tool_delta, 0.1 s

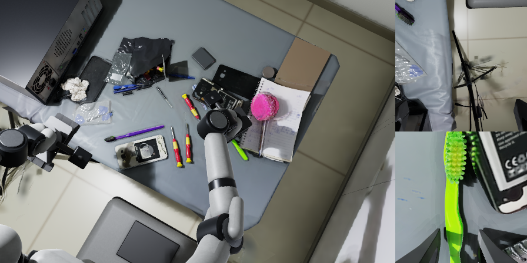R 79 1419 307, 0 100 1, 83 -1 55, 32. L -364 1246 230, 0 100 -2, -51 -2 -86, 89. Camera 1438, -1 98 21, 100 1 0

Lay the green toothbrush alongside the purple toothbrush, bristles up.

R500498506501500499468 L500500500500500500499
